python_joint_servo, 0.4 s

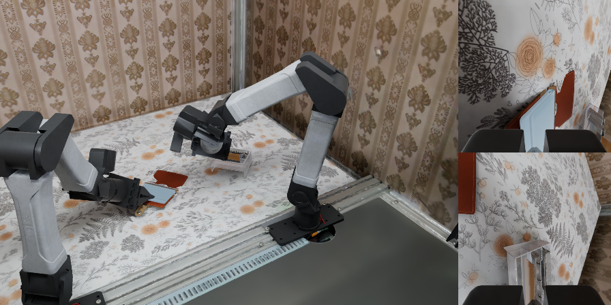R joints 46 82 48 -34 44 -14, 266 -216 100, 69 -29 -66, 48 -50 72, 0. L joints -36 100 35 25 13 -80, 271 12 22, 47 -62 -63, 39 -50 78, 0. Camera -630 252 762, 74 -39 -55, -47 -88 0
right.servo_j([0.795, 1.424, 0.833, -0.586, 0.776, -0.252])
right.gripper.move(0.000)
left.servo_j([-0.626, 1.744, 0.604, 0.436, 0.228, -1.390])
left.gripper.move(0.000)

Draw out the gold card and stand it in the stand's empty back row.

right.servo_j([0.775, 1.430, 0.806, -0.570, 0.761, -0.273])
left.servo_j([-0.633, 1.745, 0.595, 0.424, 0.210, -1.386])
